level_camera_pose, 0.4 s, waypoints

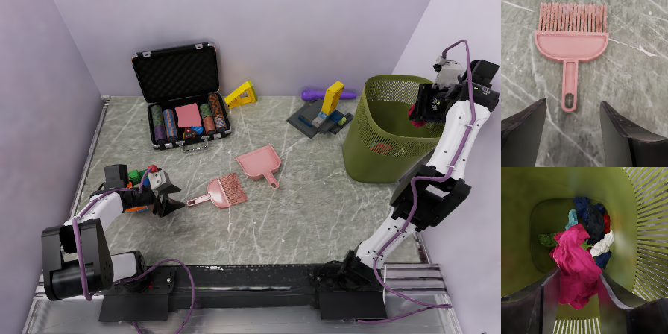R 509 663 590, 1 72 69, 100 1 -2, 35. L -199 854 413, 87 34 36, 38 -2 -92, 52. Camera 947, 2 85 52, 100 -3 0
R627666398501572569600501498035 L450714353587534536538498408052

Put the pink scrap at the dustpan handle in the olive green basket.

R627665397501572569600501498061 L450714353587534536538498408053
